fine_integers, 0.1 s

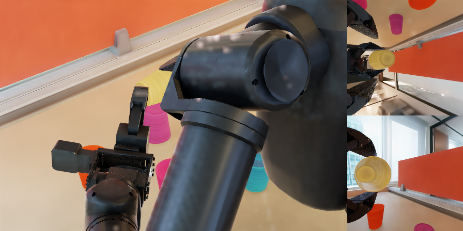R 440 -13 227, 71 71 -1, 0 -1 -100, 73. L 392 72 230, 69 -72 -4, -3 -8 100, 91. Camera -371 652 878, 62 -54 -57, -65 -76 0
43995,-1349,22681,-14882,6163,-6141,7254,39189,7241,23041,15530,5505,6494,9146

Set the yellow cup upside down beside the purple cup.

43914,-1191,22685,-14871,6120,-6104,3171,39248,6744,22853,14882,6128,6181,9240
